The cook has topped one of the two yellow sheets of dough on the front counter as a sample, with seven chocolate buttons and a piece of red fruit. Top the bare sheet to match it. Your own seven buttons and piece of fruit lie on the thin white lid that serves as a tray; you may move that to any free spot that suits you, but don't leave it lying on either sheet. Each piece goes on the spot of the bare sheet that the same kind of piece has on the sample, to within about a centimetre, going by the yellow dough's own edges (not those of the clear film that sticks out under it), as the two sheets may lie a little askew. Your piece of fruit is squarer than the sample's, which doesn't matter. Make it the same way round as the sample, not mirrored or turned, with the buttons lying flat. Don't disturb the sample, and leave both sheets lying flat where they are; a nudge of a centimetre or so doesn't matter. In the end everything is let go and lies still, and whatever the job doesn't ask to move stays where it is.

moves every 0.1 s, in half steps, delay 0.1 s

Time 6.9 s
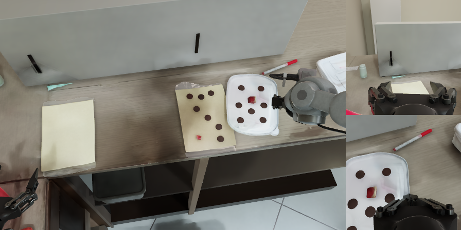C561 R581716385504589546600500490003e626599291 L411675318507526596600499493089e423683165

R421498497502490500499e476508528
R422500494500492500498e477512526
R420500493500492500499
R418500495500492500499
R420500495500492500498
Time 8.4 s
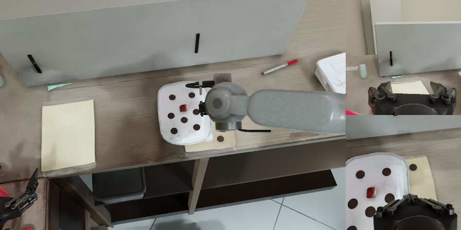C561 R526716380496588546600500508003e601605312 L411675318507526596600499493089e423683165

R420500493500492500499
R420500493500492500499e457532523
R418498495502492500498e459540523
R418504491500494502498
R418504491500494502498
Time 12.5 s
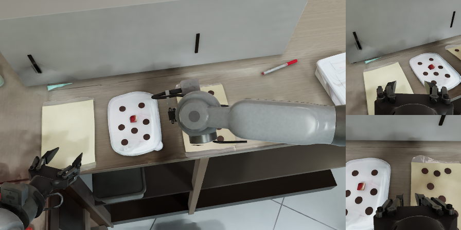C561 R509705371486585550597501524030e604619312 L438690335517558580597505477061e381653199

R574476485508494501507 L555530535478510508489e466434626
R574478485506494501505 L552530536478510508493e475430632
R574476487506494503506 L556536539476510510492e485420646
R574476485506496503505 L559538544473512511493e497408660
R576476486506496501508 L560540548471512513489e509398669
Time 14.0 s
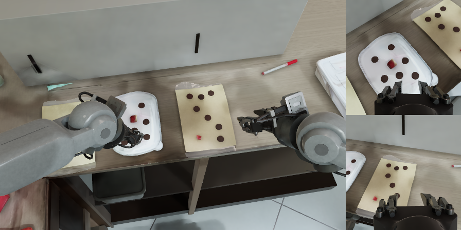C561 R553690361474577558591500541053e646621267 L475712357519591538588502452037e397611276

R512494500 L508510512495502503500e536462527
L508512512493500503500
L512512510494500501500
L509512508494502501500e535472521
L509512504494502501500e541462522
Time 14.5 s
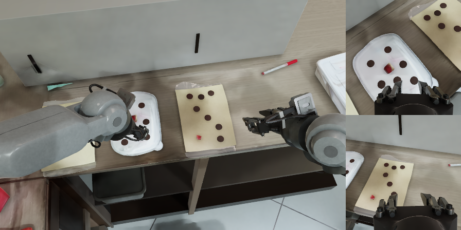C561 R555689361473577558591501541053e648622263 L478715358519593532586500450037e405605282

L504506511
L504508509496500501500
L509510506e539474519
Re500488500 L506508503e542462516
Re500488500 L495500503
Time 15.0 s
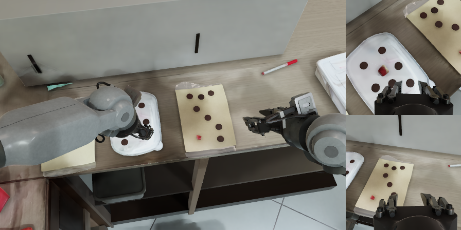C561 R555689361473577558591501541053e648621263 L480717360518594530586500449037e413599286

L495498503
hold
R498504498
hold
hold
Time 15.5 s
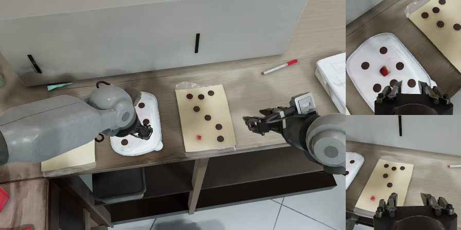C561 R555689361473577558591500541053e648620263 L480717360518594530586500449037e415597287

hold
hold
hold
L503512496500500502495
L507524495500500502495
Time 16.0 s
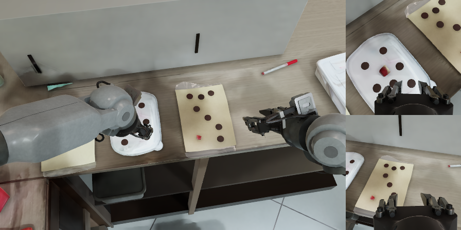C561 R555689361473577558591501541053e648620263 L480717361517594530586500449036e416597287

L505528495e528490513
L499528496e530484512
L492522500
L496520501
L500518498
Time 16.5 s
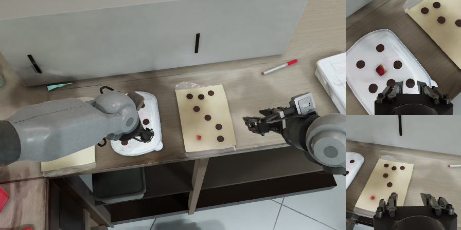C561 R555689361473577558591501541053e648620263 L481723360517594530586500450033e420596290

L498514498e521490508
L498510500e523484506
L496504501
L496504499500500500488
L496506499500500500488
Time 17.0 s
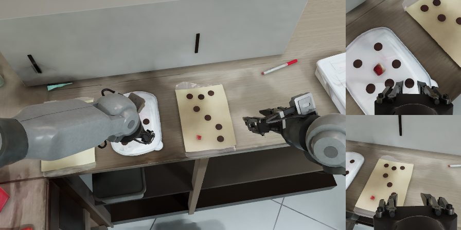C561 R555689361473577558591501541053e648620263 L481725360518594530586500449029e423595291

L496506499500500500483
L496504499500500502489e508494501
L496504497500500502493e508494501
L496504497500500502493
L496504497500500500493
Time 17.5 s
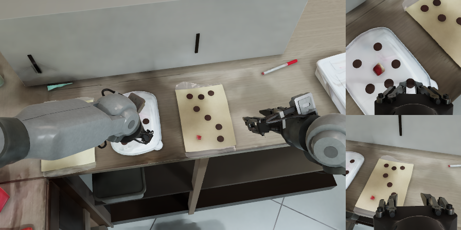C561 R555689361473577558591501541053e648620263 L481725360517594530586500449019e424594291

L496494497
L498484498
L500470498
L504458501
L506472501
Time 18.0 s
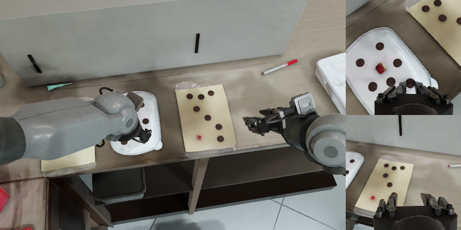C561 R555689361473577558591501541053e648620263 L480721360517594530586501449019e423592290

L506488501
L506496499e510492502
L506496499e510492502
L504496501
L504496501
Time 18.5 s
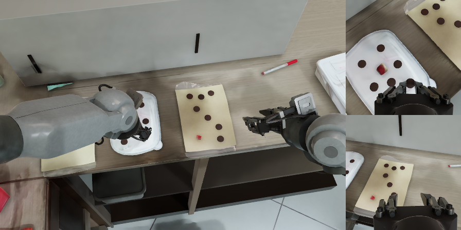C561 R555689361473577558591501541053e648620263 L480719360517594530586501449019e424590289

L504496501
L504498501
hold
hold
hold
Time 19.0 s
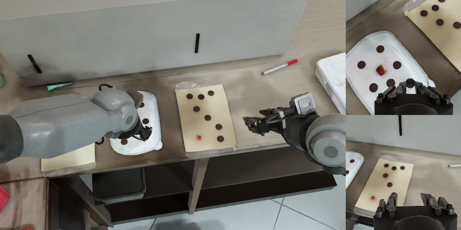C561 R555689361473577558591501541053e648620263 L481719360517594530586500449019e422589288

hold
L475498491
L450498485
L430498481
L431498479
L431498479e475480471
L431500479e479478472
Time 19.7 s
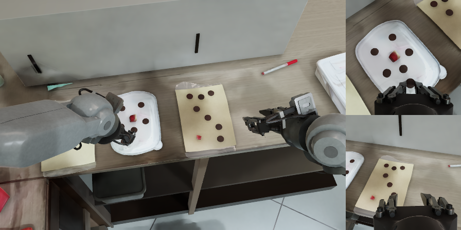C561 R555689361473577558591501541053e648620263 L466718355518594530587499450019e415587282

L427498478
L425498476
L429498479
L431500479
L431498479e479486472
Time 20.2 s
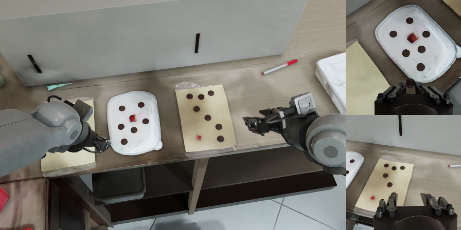C561 R555689361473577558591501541053e648620263 L448718349518594530586499450019e408583274

L433500479e485486473
L438502482
L452502485
L465508489
L473516493
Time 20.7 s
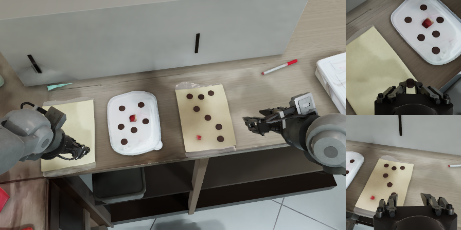C561 R555689361473577558591501541053e648620263 L436718345518594530586499450019e403582269

L475518491
L479516494e503502505
L482512497e507498505
L488512498
L494516499
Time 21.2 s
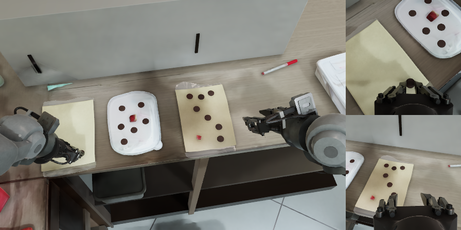C561 R555689361473577558591501541053e648620263 L432721344518594530586500450019e403583269

L496518499
L496518499
L496510501
L496504501500502502514
L496502501500502502512
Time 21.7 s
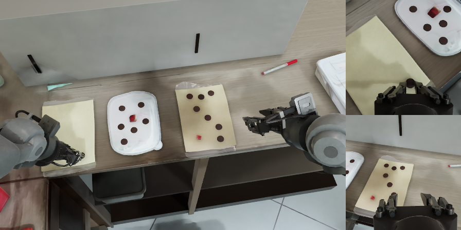C561 R555689361473577558591501541053e648620263 L432724344518594530587499450022e403584270

L498502502500502502508
L498504500
L496502499
hold
hold
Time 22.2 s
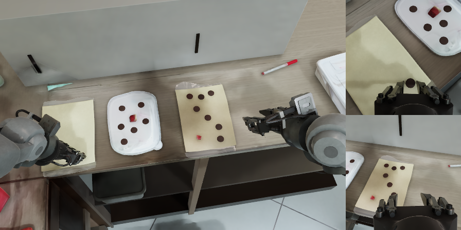C561 R555689361473577558591501541053e648620263 L431724344518594530586500449030e403584270

hold
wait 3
L500490500
L500480500
L515468505
L527462507
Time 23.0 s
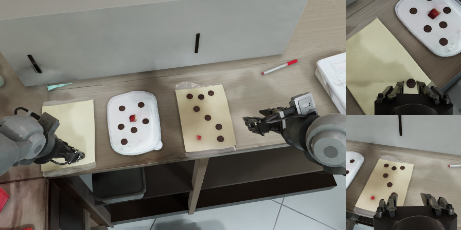C561 R555689361473577558591501541053e648620263 L431721344517594529586501449030e404583270

L550474517
L563488522
L571500521498500498506
L571502521498498498506
L563502522
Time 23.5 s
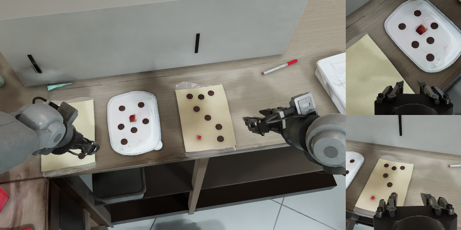C561 R555689361473577558591501541053e648620263 L446717350517594529586501449034e410581274

L556502519
L548502515
L541502512
L523502506e528492515
L519502506e526492513
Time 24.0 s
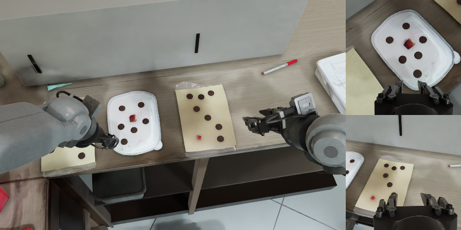C561 R555689361473577558591501541053e648620263 L457718353518594529586500448035e416582280

L517500507
L521498508
L517502505
L518502503
L515500505
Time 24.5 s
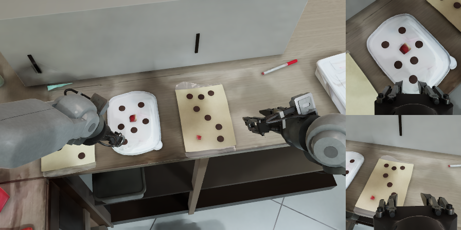C561 R555689361473577558591501541053e648620263 L461718355517594529586501449035e420581282

L518500503
L514502503
L510502500
L504500501
hold
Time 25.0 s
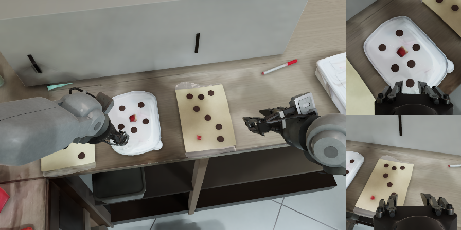C561 R555689361473577558591501541053e648620263 L463718356517594529586501449035e421581283

hold
L502502498
L504502499
L502500498
hold
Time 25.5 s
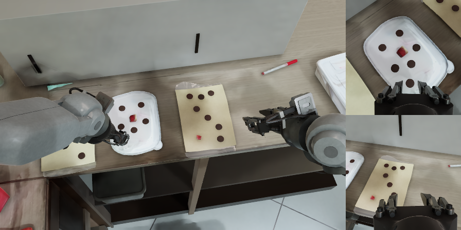C561 R555689361473577558591501541053e648620263 L463718356517594529586500449035e421582283

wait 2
L500516500
L498532498
L498534498
L498526500
L498516502
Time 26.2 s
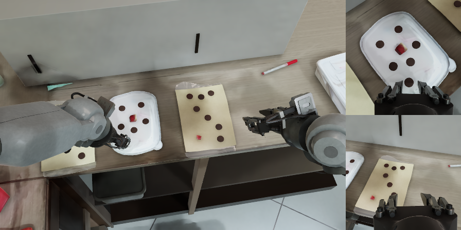C561 R555689361473577558591501541053e648620263 L464723355518594529586499450035e421585285

L498510502
L495506503
L497504504
L498504502502502502486
L498506502502502502486e492508500
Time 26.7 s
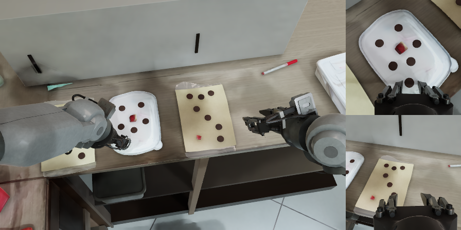C561 R555689361473577558591501541053e648620263 L464725356518594529587499450031e421586286

L498506500502502500481e490508498
L496504497500502500488
L494504497500502502493
L494504497500502502493
L494504497500502502493
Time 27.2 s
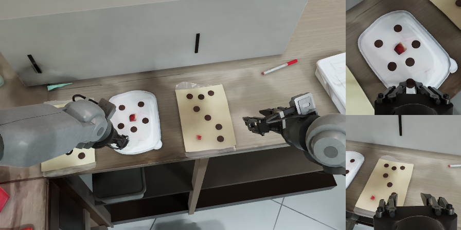C561 R555689361473577558591501541053e648620263 L464725356518594530586499450019e421586286

L496494497
L496484497
L498470500
L501458504
L503472505
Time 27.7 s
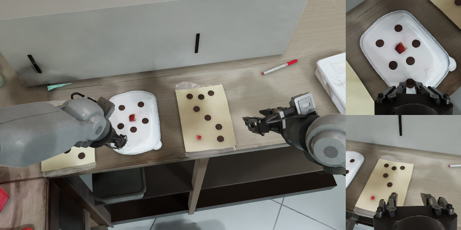C561 R555689361473577558591501541053e648620263 L463721355517594529586500449019e420585284

L506488503
L506496499
L506496501
L506496501
L504496501
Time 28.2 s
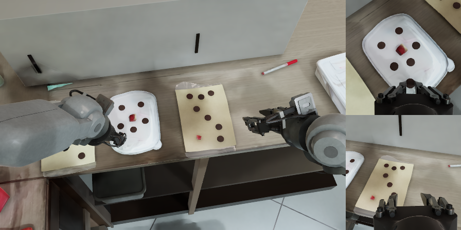C561 R555689361473577558591501541053e648620263 L463720355517594529586500449019e420583283

L502496500
hold
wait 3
L476498500
L449498499
L427498501
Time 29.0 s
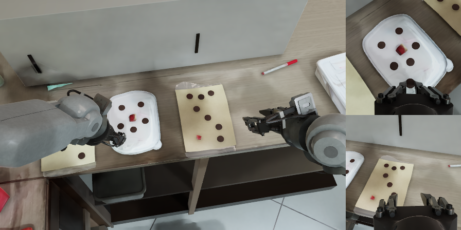C561 R555689361473577558591501541053e648620263 L459719354519594529586498449019e418583282

L422496504
L422496504
L422496504
L424498502
L432498504
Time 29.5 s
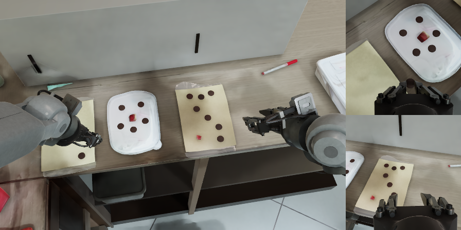C561 R555689361473577558591501541053e648620263 L442718354519594529586498449019e411583277

L449500503
L461508503
L467514502
L469518500e503506507
L474516499e505504507
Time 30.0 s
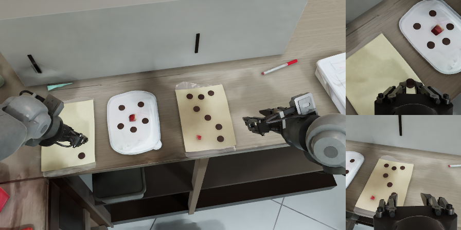C561 R555689361473577558591501541053e648620263 L433720354519594530586499450019e408584275

L478512500
L486514499
L492516500
L492518499
L492518500
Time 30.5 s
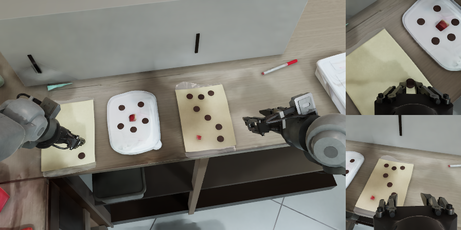C561 R555689361473577558591501541053e648620263 L431722354519594529587499450019e408585276

L492512500
L494506501499502504514
L494504501501502504512
L494504501502502502508
L496504499
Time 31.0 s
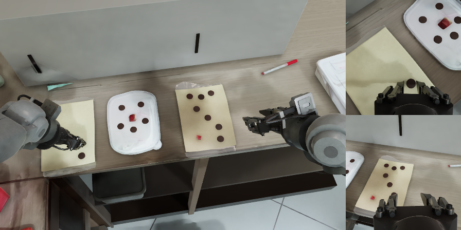C561 R555689361473577558591501541053e648620263 L431724355518594530587500450030e408586277

L494504499
L496502499
hold
hold
hold
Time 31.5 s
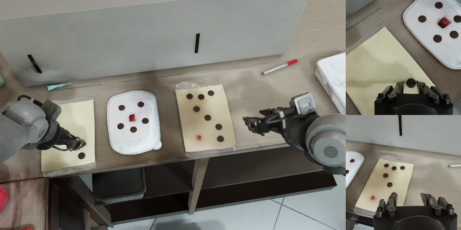C561 R555689361473577558591501541053e648620263 L430724354518594530586500449030e409585276

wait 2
L500490500
L500480500
L515466505
L529460507
L554470516500498498500
L566486518500494498500
L576498518498496498506
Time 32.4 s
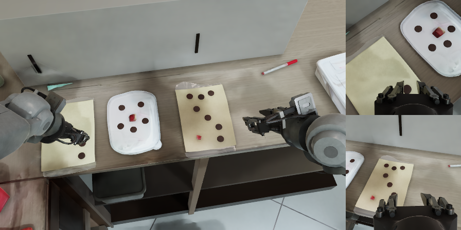C561 R555689361473577558591501541053e648620263 L437717358516594531587501451030e412582277

L578502517498496498506
L570500517
L566500516498496498500
L566502516498494498500
L564500518
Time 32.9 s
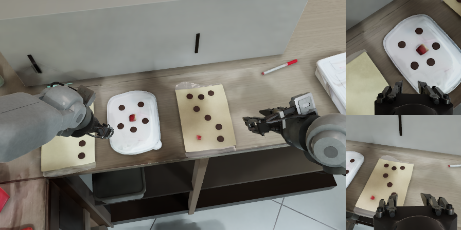C561 R555689361473577558591501541053e648620263 L455718362515594531588501453035e420583283

L554500514498496500500
L544500512
L529500507
L522500504
L524500504500496498500
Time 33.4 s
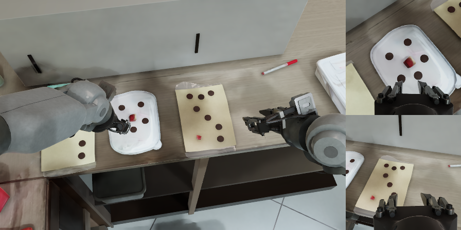C561 R555689361473577558591501541053e648620263 L463718365514594531589501454035e425584287

L528498505
L524500502
L520500504
L520500504498496498500
L520498504
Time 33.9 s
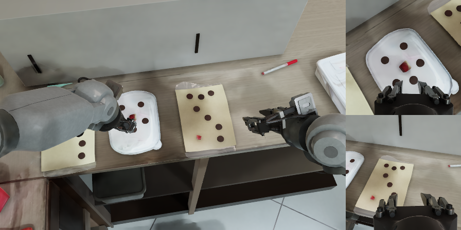C561 R555689361473577558591501541053e648620263 L468718366514594531590501456035e427585288

L518500501e497510504
L512500502e494510501
L506500499
hold
hold
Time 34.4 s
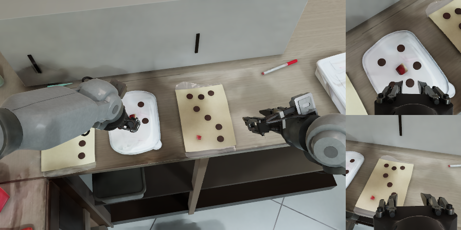C561 R555689361473577558591501541053e648620263 L470718366515594531590500456035e427587289

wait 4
L500514500
L500530500
L500532498
L498524500
L498516502
L497512504e491516502
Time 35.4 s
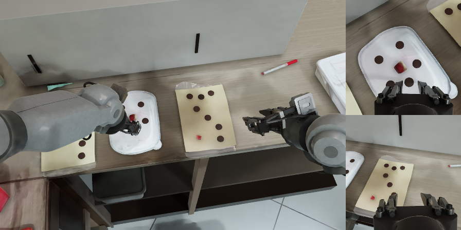C561 R555689361473577558591501541053e648620263 L470724366515594531590499457035e427590290

L497508504e489514502
L500504502
L500504500500500500486
L500506500500500502486
L498506500500500502481
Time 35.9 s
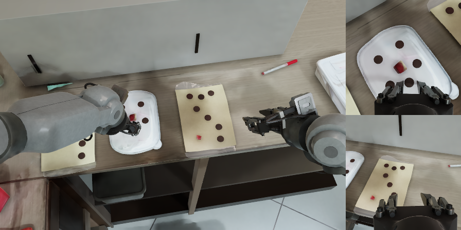C561 R555689361473577558591501541053e648620263 L470725366515594531590500457024e426592291

L498504500500502500488
L498504498500500500492
L496504497500500500492
L498504498500500500492
L498494498
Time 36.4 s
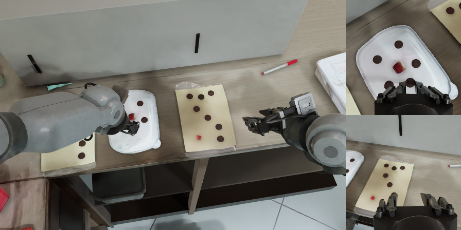C561 R555689361473577558591501541053e648620263 L470725366515594531590500457020e426591291

L498484498
L498470498
L502458502
L504472503
L506488501
L504496499
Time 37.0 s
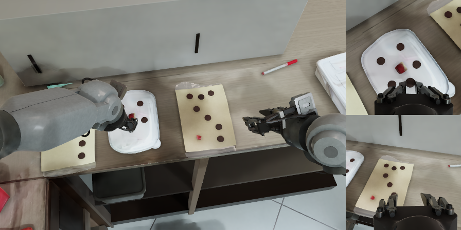C561 R555689361473577558591501541053e648620263 L469719366514594531590501457020e425588289

L504496499
L504496499
L504496501
L502496502
hold
hold
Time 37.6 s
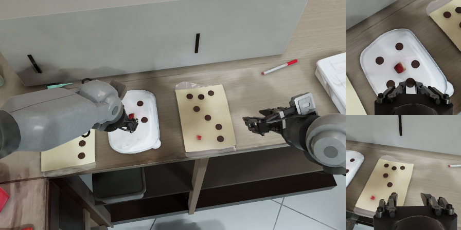C561 R555689361473577558591501541053e648620263 L470719366515594531590500457020e424588288

hold
L476500500
L452498497
L430498495
L430500493
L428500495
L428500495
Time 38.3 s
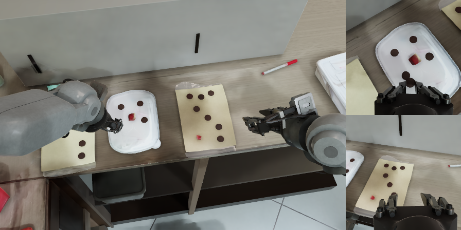C561 R555689361473577558591501541053e648620263 L455718364516594530590498457020e418587284

L425498496
L423498498e486490485
L427498499e492488488
L425498498
L427498499
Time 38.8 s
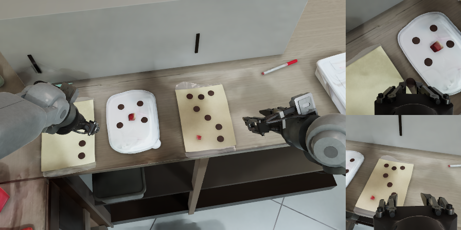C561 R555689361473577558591501541053e648620263 L438718363516594530590498457020e413586280

L427500499
L437500498
L451500499
L464508499
L469516500e507504507
